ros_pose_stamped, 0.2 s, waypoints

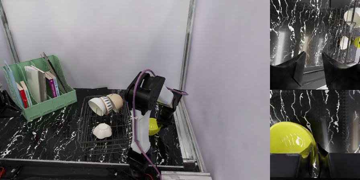R 297 -421 46, 55 11 -83, -14 -97 -22, 7. L 208 284 183, 68 -35 -64, 21 -75 63, 39. Camera -547 -319 732, 87 4 -48, 4 -100 0
right_pose: {position: {x: 0.2974, y: -0.4206, z: 0.0462}, orientation: {x: -0.951, y: 0.098, z: -0.280, w: 0.085}}
right_gripper: {position: 0.0068}
left_pose: {position: {x: 0.2085, y: 0.2838, z: 0.1825}, orientation: {x: 0.880, y: 0.217, z: 0.317, w: 0.278}}
left_gripper: {position: 0.0394}

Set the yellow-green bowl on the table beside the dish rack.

right_pose: {position: {x: 0.3098, y: -0.4209, z: 0.0468}, orientation: {x: -0.944, y: 0.079, z: -0.306, w: 0.092}}
right_gripper: {position: 0.0000}
left_pose: {position: {x: 0.2085, y: 0.2837, z: 0.1824}, orientation: {x: 0.880, y: 0.218, z: 0.317, w: 0.279}}
left_gripper: {position: 0.0389}
